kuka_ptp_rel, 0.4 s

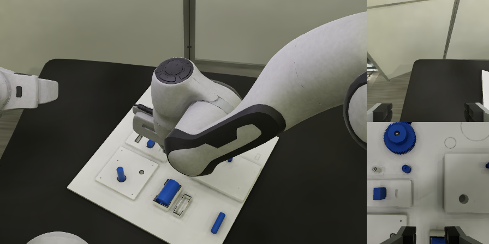R joints 4 36 36 -118 -38 144 134, 451 133 90, 4 1 -100, -40 -92 -3, 29. L joints 95 36 -58 -125 119 185 -24, 518 482 209, 71 0 -71, 0 -100 0, 76. Camera -125 64 955, 61 5 -79, 9 -100 0

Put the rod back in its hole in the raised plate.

R: PTP_REL {A1 6.33, A2 3.79, A3 -0.14, A4 6.49, A5 -0.04, A6 -3.16, A7 3.67}
R: GRIP(35.6)
L: GRIP(78.0)
